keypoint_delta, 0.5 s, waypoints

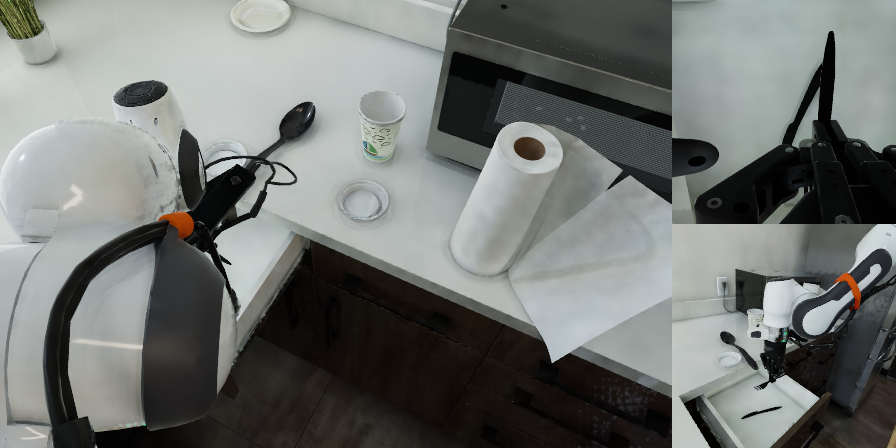R -253 794 517, 0 100 -2, -50 -2 -87, 7. Camera 794, 0 82 58, 100 0 0

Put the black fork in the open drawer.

R483612486498499496504500508
